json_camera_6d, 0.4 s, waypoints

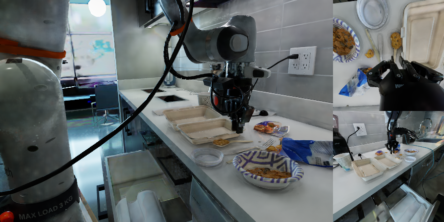R 239 59 707, 4 97 23, -23 -22 95, 22. Camera 292, -4 -97 -24
{"arm": {"position": [0.239, 0.059, 0.707], "rotation": [-0.972, 0.090, -0.216, -0.231, -0.217, 0.949], "gripper": 0.022}}

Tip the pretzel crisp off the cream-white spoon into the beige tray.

{"arm": {"position": [0.245, 0.058, 0.709], "rotation": [-0.975, 0.089, -0.205, -0.220, -0.225, 0.949], "gripper": 0.022}}
